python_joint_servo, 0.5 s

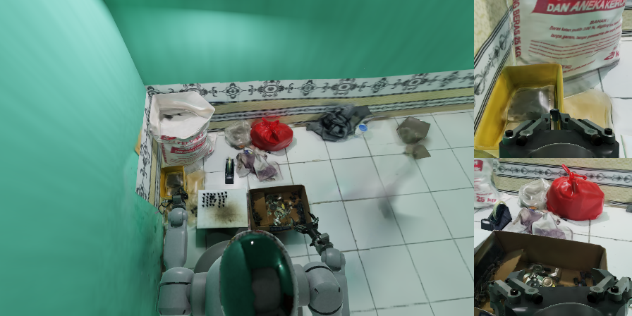R joints -106 76 55 116 9 -13 -32, 315 -324 255, 80 24 -55, 29 -96 2, 97. L joints 67 -74 -33 -87 -16 31 -6, 529 368 161, 75 15 -64, 14 -99 -7, 11. Camera 46 35 1534, 44 -2 -90, -4 -100 0
right.servo_j([-1.856, 1.327, 0.964, 2.019, 0.157, -0.234, -0.565])
right.gripper.move(0.097)
left.servo_j([1.175, -1.288, -0.581, -1.524, -0.286, 0.539, -0.107])
left.gripper.move(0.011)

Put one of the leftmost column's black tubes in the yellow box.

left.servo_j([0.910, -1.324, -0.732, -1.213, -0.212, 0.554, 0.011])
left.gripper.move(0.009)
